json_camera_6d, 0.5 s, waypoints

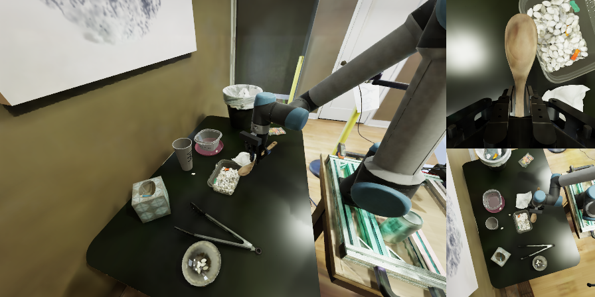R 148 51 755, -2 82 57, -72 -41 56, 18. Camera 643, -2 -79 -61
{"arm": {"position": [0.148, 0.051, 0.755], "rotation": [-0.692, 0.401, -0.601, -0.722, -0.409, 0.559], "gripper": 0.018}}

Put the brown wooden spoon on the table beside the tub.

{"arm": {"position": [0.179, 0.106, 0.799], "rotation": [-0.676, 0.353, -0.647, -0.734, -0.399, 0.550], "gripper": 0.000}}
